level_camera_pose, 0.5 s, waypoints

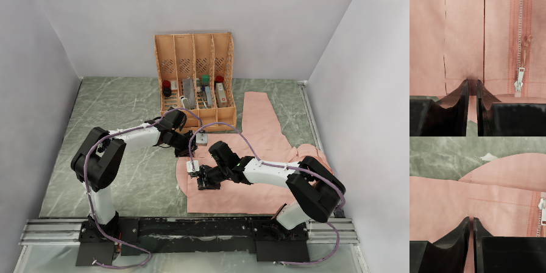R 13 912 325, -75 65 -11, -12 3 99, 5. L -19 906 464, 72 70 0, 0 0 -100, 7. Camera 947, 3 86 52, 100 -3 0
R503728331425565489488503599005 L495727366572570500500500400007

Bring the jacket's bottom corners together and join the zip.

R503728332425565489488502599000 L494727366572570500500500400000
